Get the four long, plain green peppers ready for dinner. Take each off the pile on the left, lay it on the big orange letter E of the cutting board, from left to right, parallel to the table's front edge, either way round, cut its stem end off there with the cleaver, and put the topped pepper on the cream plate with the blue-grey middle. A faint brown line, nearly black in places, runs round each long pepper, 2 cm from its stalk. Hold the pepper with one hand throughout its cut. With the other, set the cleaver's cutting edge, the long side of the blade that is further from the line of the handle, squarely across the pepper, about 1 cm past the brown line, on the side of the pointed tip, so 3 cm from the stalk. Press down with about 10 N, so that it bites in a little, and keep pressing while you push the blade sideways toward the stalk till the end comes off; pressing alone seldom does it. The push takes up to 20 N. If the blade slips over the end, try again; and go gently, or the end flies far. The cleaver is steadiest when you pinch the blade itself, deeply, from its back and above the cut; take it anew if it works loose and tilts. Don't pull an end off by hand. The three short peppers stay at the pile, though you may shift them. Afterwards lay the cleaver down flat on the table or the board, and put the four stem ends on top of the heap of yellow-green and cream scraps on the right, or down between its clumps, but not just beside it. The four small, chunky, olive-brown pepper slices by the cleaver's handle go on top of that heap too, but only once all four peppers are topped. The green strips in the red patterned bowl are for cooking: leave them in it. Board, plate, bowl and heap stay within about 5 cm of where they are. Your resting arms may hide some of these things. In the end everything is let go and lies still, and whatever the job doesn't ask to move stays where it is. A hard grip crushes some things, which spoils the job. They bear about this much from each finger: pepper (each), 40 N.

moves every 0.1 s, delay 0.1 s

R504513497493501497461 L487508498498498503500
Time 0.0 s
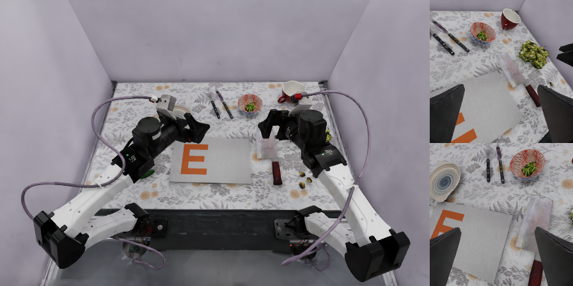C558 R546665377469533589594527523093 L482655372561515578575458449093

R508527494487502494461 L474515495496495506500
R508527493486502494472 L473516495496495506500
R511531492484503492500 L468518493496495508500
R513531492483504491500 L466522493495495510500
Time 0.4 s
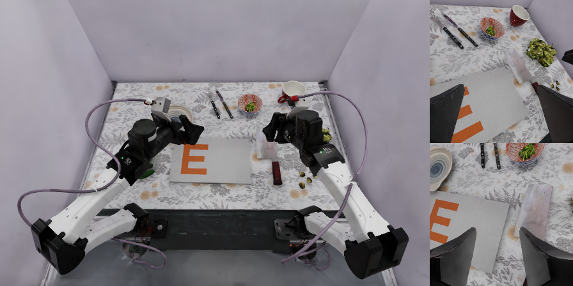C558 R547673375470545584595526520054 L475658371556519580579459454093

R513523494487504492500 L472522494495496509500
R514524494486504491500 L470523493494496510500
R516523494485504490500 L469525491493497510500
R514516496488504492500 L473522493494498509500
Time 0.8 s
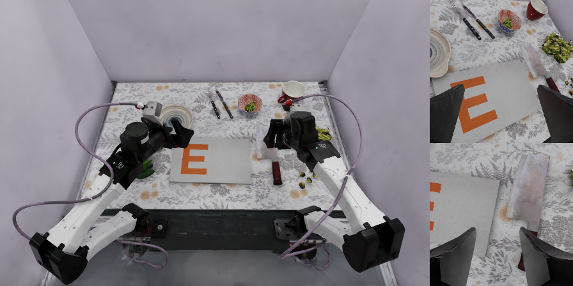C558 R549684372476561575597522513054 L466663370549526583585463462093

R515520495486504491500 L470524491494497509500
R515522494486504490500 L470524490494498510500
R513516496489504491500 L475521491495499509500
R514521495487504491500 L472522491494498509500
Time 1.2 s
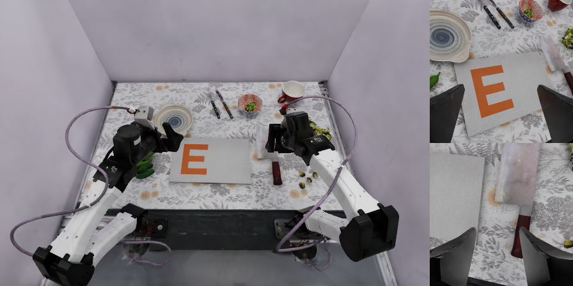C558 R552693369483575564598517507054 L455669369541534585590467470093

R515523494485504490500 L471524490493498510500
R513517497488503492500 L475521492494499509500
R514521496486504491500 L473523491494499509500
R515522495486504490500 L472523489494499509500
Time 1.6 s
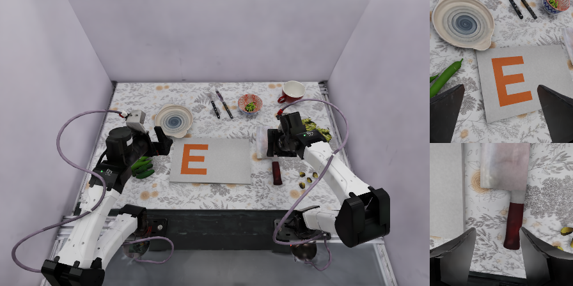C558 R555703367490586551599510502054 L445674367532542585594473478093

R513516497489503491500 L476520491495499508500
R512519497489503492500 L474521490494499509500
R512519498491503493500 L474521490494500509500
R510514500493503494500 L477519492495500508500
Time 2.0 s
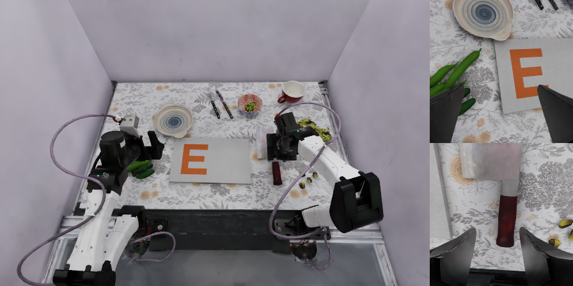C558 R557711364497592538600504500054 L436679365524547585597479484093

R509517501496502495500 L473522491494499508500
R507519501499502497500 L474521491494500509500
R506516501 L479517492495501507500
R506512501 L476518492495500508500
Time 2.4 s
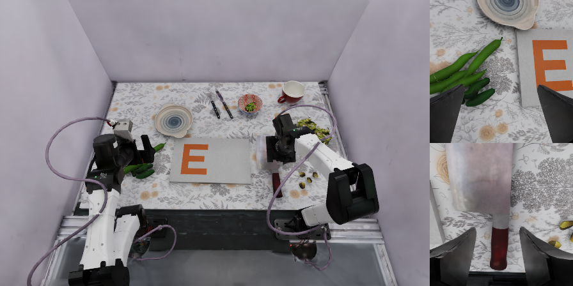C558 R559716363499594533600501499054 L426686363514554583599486492093

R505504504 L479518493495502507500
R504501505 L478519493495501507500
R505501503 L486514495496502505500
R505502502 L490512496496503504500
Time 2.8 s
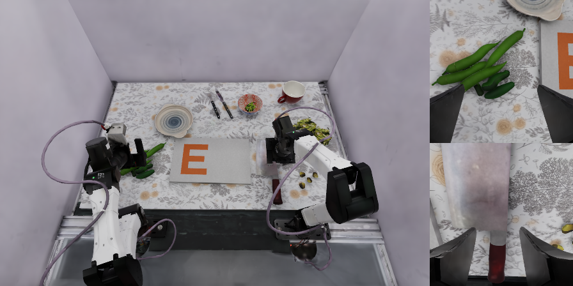C558 R559718364500594534600501498054 L418690362506558581600493498093

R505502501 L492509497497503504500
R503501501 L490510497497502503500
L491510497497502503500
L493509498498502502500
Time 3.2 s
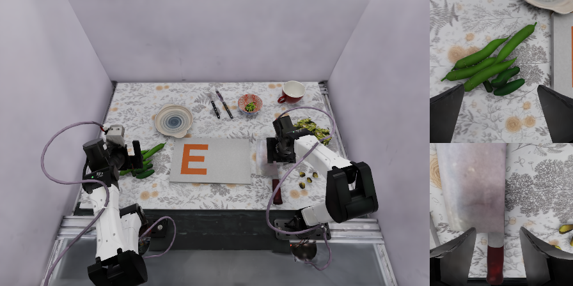C558 R560718364501594534600500497054 L414693361503560580600497499093

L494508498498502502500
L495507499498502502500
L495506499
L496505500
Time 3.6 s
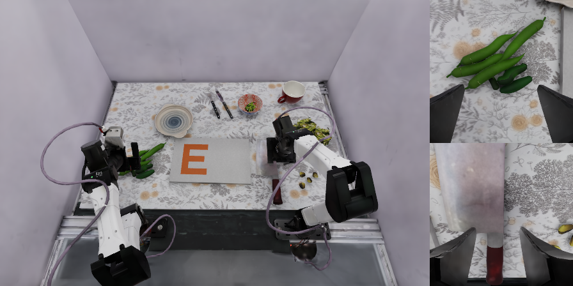C558 R560718364502594534600499497054 L411695360501562578600499500093

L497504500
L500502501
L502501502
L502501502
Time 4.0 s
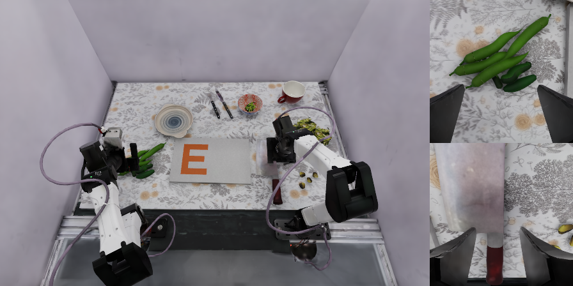C558 R560718364502594534600499497054 L410696360500563578600500500093

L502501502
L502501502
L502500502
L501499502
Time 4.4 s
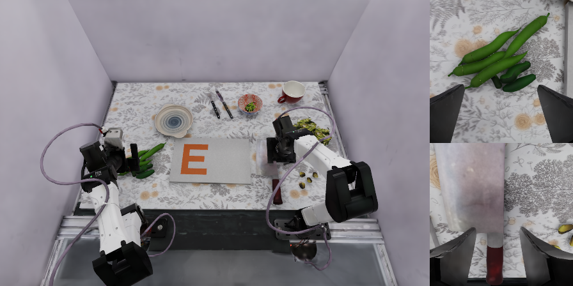C558 R560718364502594534600499497054 L410696360501563577600500499093

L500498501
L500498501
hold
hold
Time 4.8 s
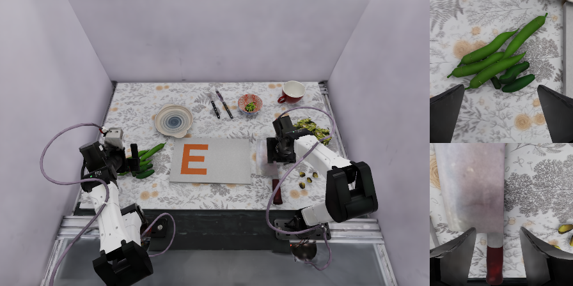C558 R560718364502594534600499497054 L410696360502563578600499498093

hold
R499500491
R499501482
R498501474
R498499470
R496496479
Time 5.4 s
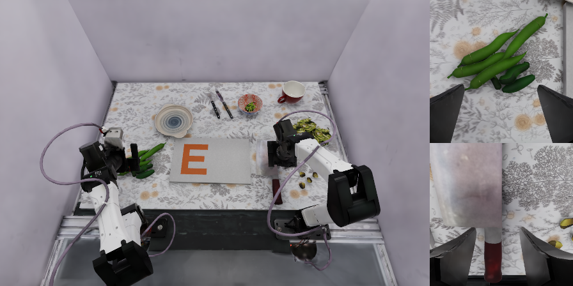C558 R560720360502594533600499497054 L410696360502563578600499498093

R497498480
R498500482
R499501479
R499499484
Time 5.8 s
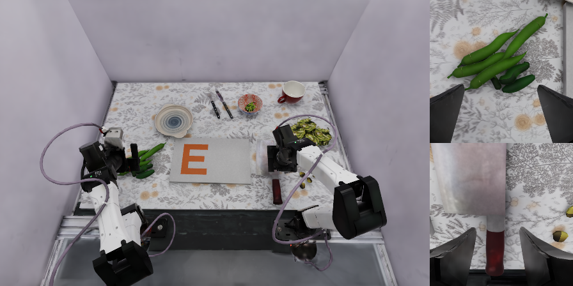C558 R559719355501594534600500497054 L410696360502563578600499498093

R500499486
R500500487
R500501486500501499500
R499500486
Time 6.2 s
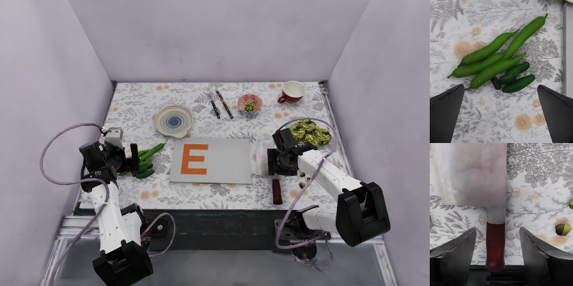C558 R559719351501594534600500497054 L410696360502563578600499498093

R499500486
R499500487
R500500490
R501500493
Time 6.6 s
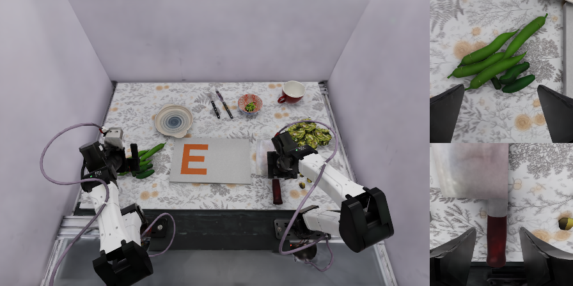C558 R558719349501594534600500497054 L410696360502563578600499498093

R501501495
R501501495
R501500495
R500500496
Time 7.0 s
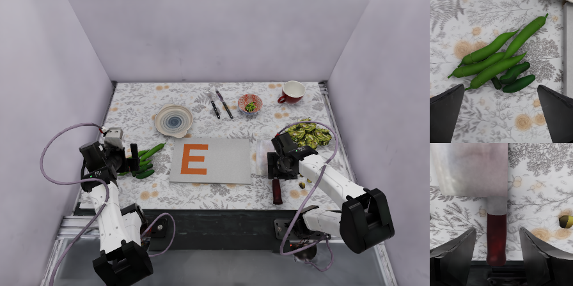C558 R559719348502594534600499496054 L410696360502563578600500498093

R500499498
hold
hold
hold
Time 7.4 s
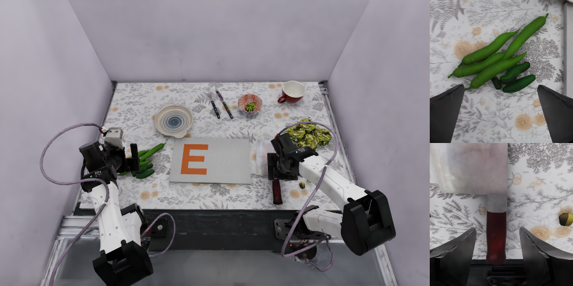C558 R559719347502594534600499496054 L410696360502563578600500498093

hold
R499509499 L503505507501507500460
R499518498 L506511514502514499460
R498525498 L510516521504521499460
R496527503 L512520524504525498474
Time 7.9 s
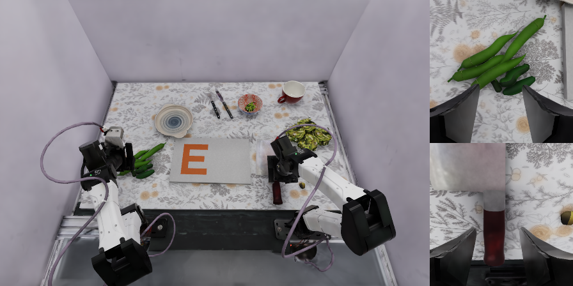C558 R559722345503595532600498496054 L411697362506562578600499493052

R494519508503500501500 L514520524506527499479
R494511510503500502500 L515515525508529499491
R494503512504500502500 L515514525509530499500
R495501510504500502500 L516514524509530499500
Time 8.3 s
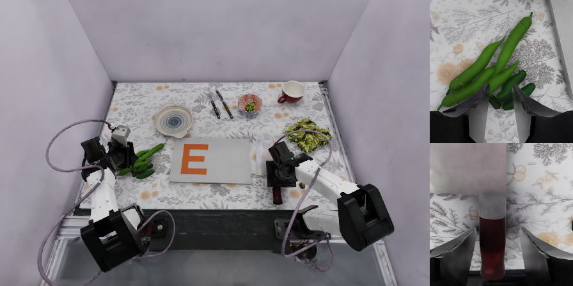C558 R559728344504595531600497497054 L414705369525562574596496471029

R497501508 L516512524510530499500
R498501506 L515509525511530499500
R498501506502500501460 L514507524512528499500
R498501505501500501460 L512505524513527499500
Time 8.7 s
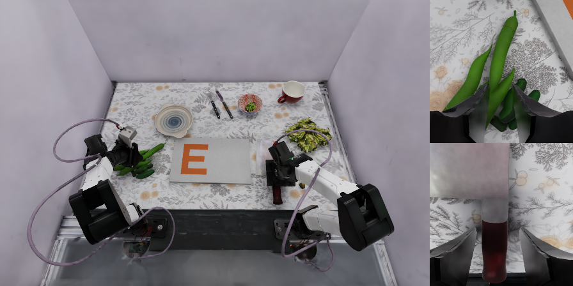C558 R559728345503594533600498496048 L417713374544560566586493449029

R498501504501500500460 L511507518512520499500
R499501503501500500471 L509511514510514499500
R499501503501500500470 L508505509509509499500
R499501503501500500470 L508501505507507498500
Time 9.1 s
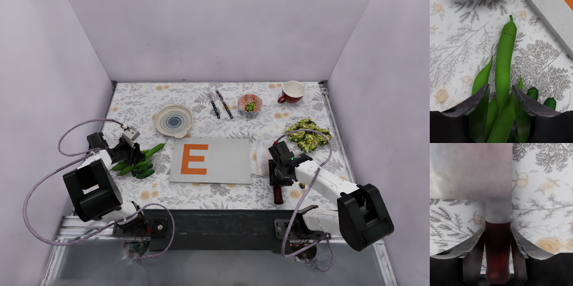C558 R558728345503594533600499496031 L417718379554556563578497437029

R499501503 L510500499504506497500
R499501503 L511501496502505496500
R499501503 L512502495500505496500
R499501503 L512503494500505496500
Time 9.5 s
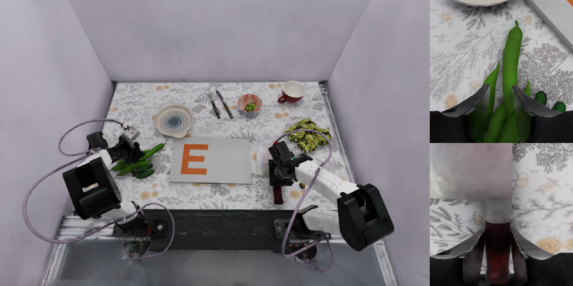C558 R558728345503594533600499496031 L417717381554554565576501435029

R499492503 L510503494499504496500
R498483503 L509503495499503497500
R493476506500503500490 L506502496499502498500
R488470509500506500490 L504502497
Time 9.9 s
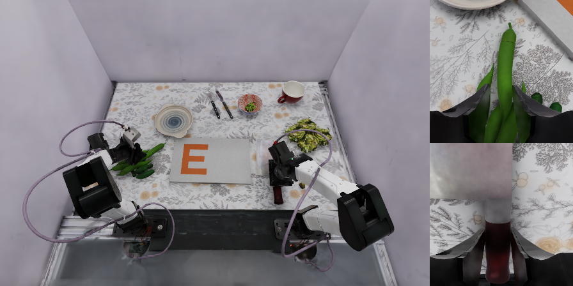C558 R558728345503594533600498496031 L419717380557552563574500433029

R478472516501513501490 L502501498
R469477523502518501490
R464483526503522502490
R463485527503525502490
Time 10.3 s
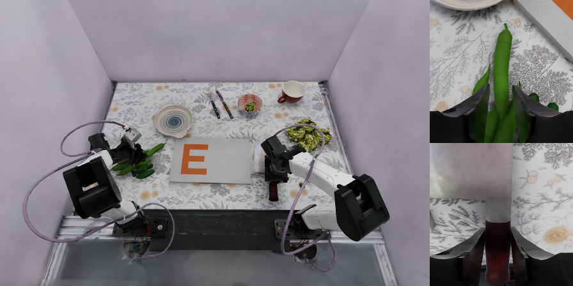C558 R553724347507596529599497488031 L420718380559552562573499432029

R464486526503527502490
R465486526503527501490
R464487525502527501490
R463488525502526502490
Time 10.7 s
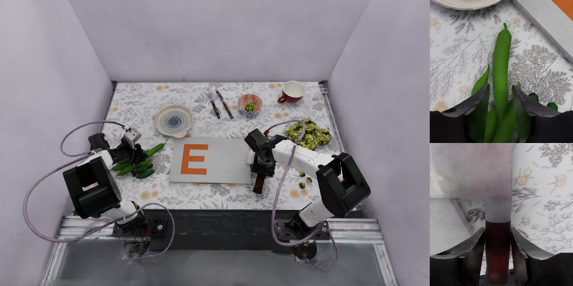C558 R542723354514596526594496466031 L420718380559552562573499432029

R463489523502526502490
R466491520501526502490
R476496513500519502490
R487500507498512502490
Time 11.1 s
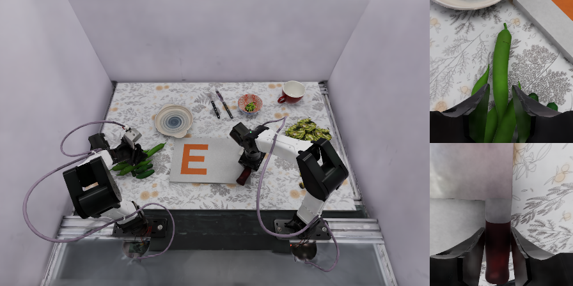C558 R531724362518596523583497445031 L420718380559552562573499432029

R496499501498506502490
R499496499497503501490
R499495498497502501490
R499495497497502500490
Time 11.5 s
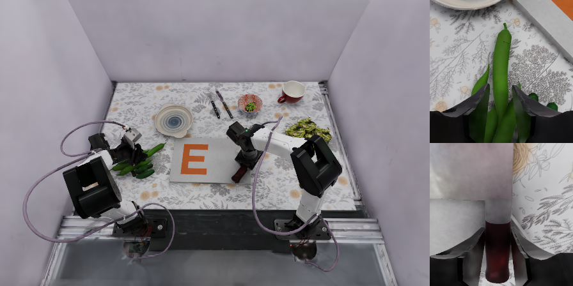C558 R529725363518596522580499440031 L420718380559552562573499432029

R498495497497502501490
R499495498497502501490
R500495498497501500522
R500495497498500500522
R500496497498499500521
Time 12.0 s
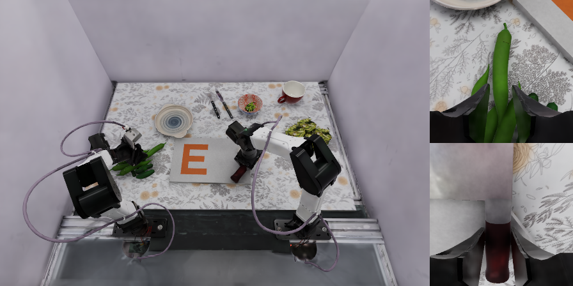C558 R528724363518596521579499439040 L420718380559552562573499432029

R501498498
hold
R500499502
R500499502
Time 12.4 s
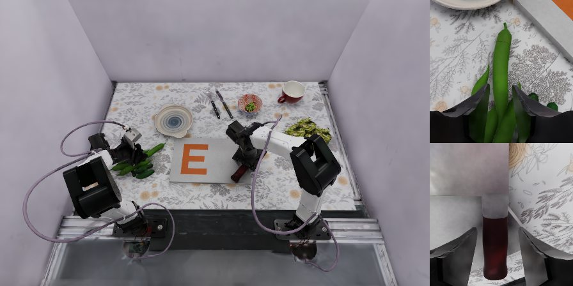C558 R528724362518597519579497439052 L420718380558552562573499432029

R502489504504500500500
R503478505507500500500
R507476507513500506500
R511476510519501511500
R517483511522501515500
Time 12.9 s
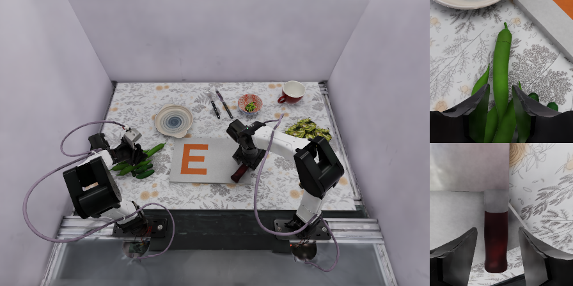C558 R528720362515596523579502439052 L420718380558552562574499432029

R519491513523502516500
R515497518523501517492
R510498520523500519492
R507497522523499522494
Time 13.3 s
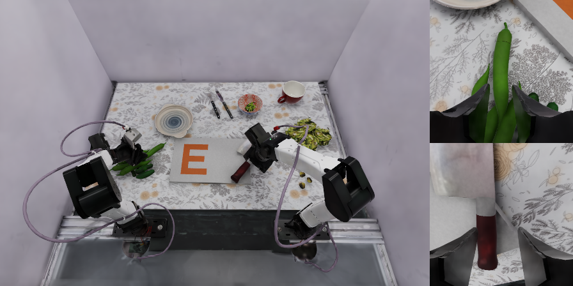C558 R536717363503591540575525438047 L420718380558552562574499432029

R505496522523498524500
R504496522523497525500
R502495523524496525500
R501493523524496525500
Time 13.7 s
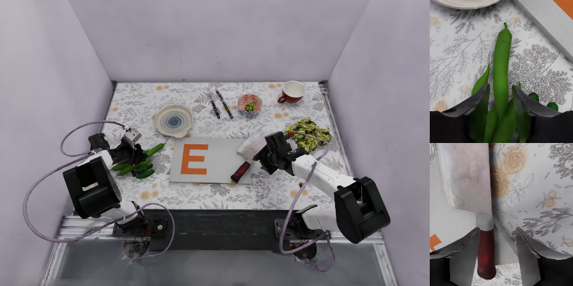C558 R542719366488582555565549442044 L420718380558552562574499432029

R501491523525495526500
R501488523526495526500
R501485522527494526500
R496483517523494519500
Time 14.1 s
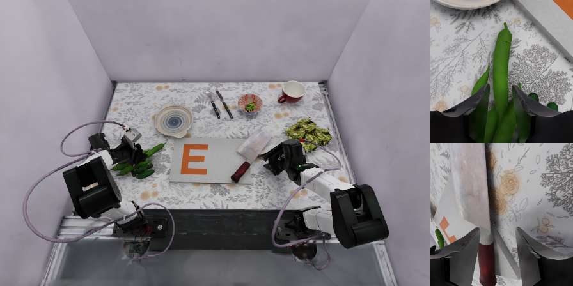C558 R547722370474569568550570449044 L420718380558552562574499432029

R493485515522493516500
R491484513521494514500
R493489510518495513500
R496491508515497510500
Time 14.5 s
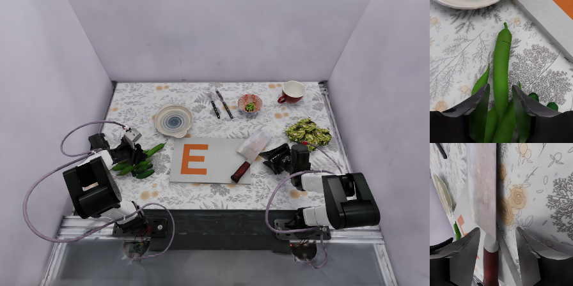C558 R548724373464556575541582459044 L420718380558552562574499432029

R494488508515497509500
R494490505513497507500
R495493503512498506500
R497493501509499505500
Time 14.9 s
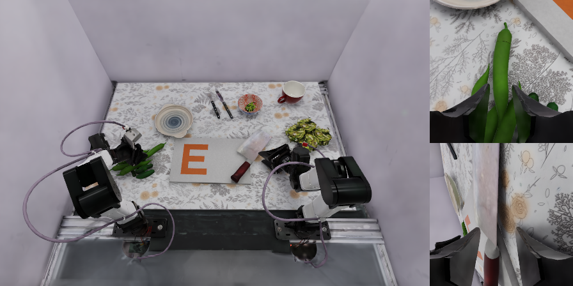C558 R547724376460547578535587466044 L420718380558552562574499432029

R498494499507499503500
R499494497505499502500
R499494496505499502500
R499495496504499502500
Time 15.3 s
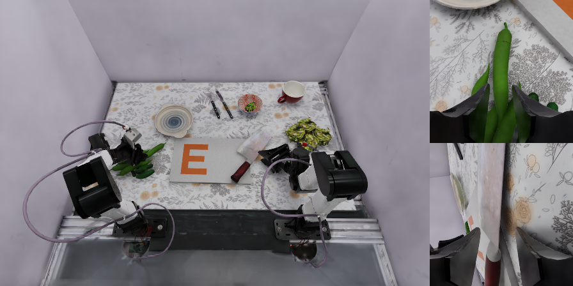C558 R546724377458544580534589469044 L420718380558552562574499432029

R499495495504499502500
R499495497504499501500
R499494499504499501500
R499495501
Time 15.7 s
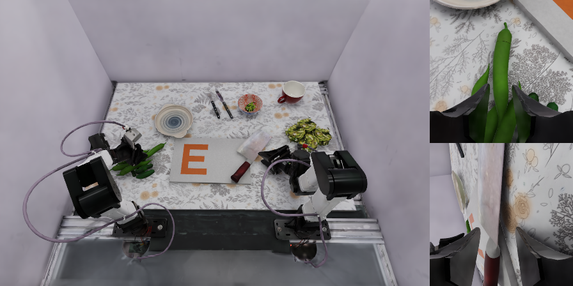C558 R546724376458542580533590471044 L420718380558552562574499432029

R500497501
hold
hold
hold
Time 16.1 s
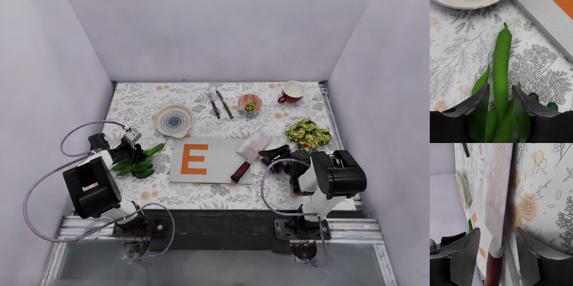C558 R546722376457539581533591474044 L420718380558552562574499432029

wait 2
R497502505 L500508501
R494502510 L501516502500499500500
R490501514 L502524502
R488496520 L502529503499498500500
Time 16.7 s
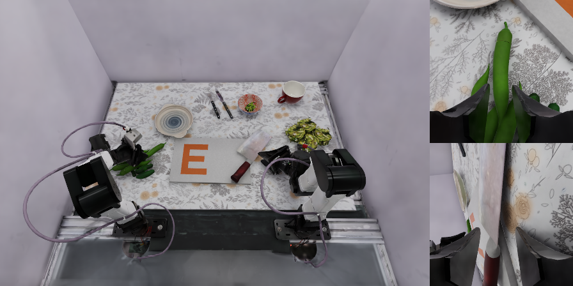C558 R546724376457541580532590472044 L420720379558552563574499432029

R484495521 L500523504
R484496520 L498515505
R484495520 L497507505
R485495520 L497506503
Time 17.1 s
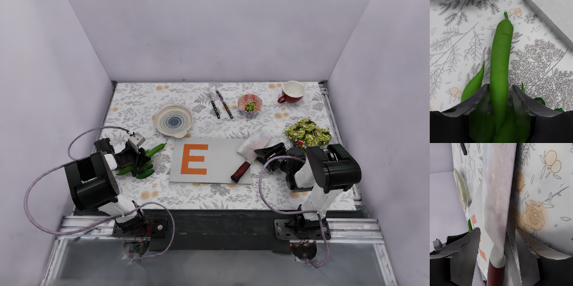C558 R542724379455541580532590472044 L421725380558552563574499433029

R490495518501502499500 L498506501
R494497514501503499500 L499506500
R498498511 L499506499498499499471
R498498509 L500506499498499499471
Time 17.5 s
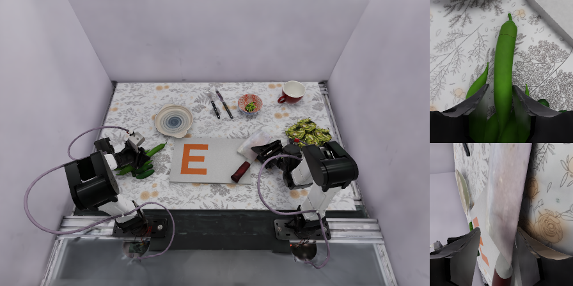C558 R539724382455540580532591473044 L421725381557551564574500433024

R497497508 L500505499498499499482
R497497508 L500505498498499500485
R497497507 L500504498498500500485
R498497505 L500504497498500500485
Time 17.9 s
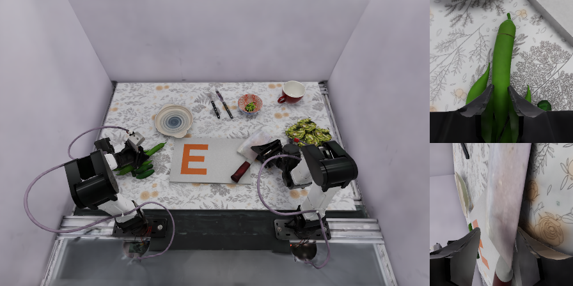C558 R539724383457541580533590472044 L421726381557551564575500434016

R499497504 L500492497
R499497503 L500481497
R499495502501499500460 L500470497
R499493502501499499460 L499460500
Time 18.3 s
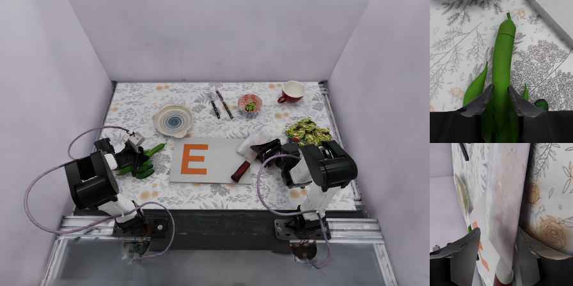C558 R539724384458541581533590471037 L421725380557552563575498434016

R499491502501499499469 L498463505
R500493499500499498493 L498472506
R501500495497500497500 L499482504
R502503493496500496500 L499485505
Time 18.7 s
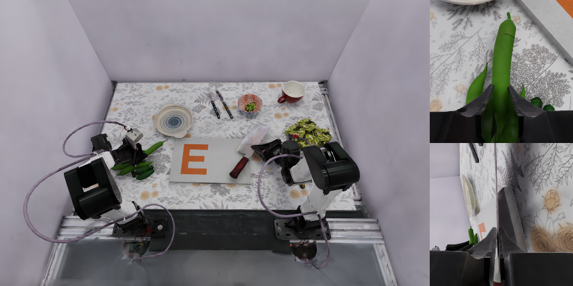C558 R538720386457538582532591474003 L421719379557554562576496435016

R502501494496500496500 L498484507504501501490
R502500494496499496500 L498483509505501501490
R501501495497499497498 L497484509505501502490
R501502495498499498498 L498487507505501501490
